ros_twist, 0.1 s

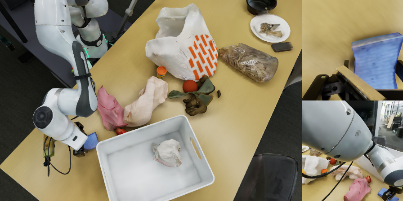R 447 -440 12, 8 11 -99, -78 62 1, 75. Camera 859 -461 1012, -30 34 -89, 75 66 0

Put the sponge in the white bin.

twist: {linear: {x: 0.000, y: 0.001, z: 0.004}, angular: {x: 0.00, y: 0.00, z: 0.00}}
gripper: {position: 0.034}
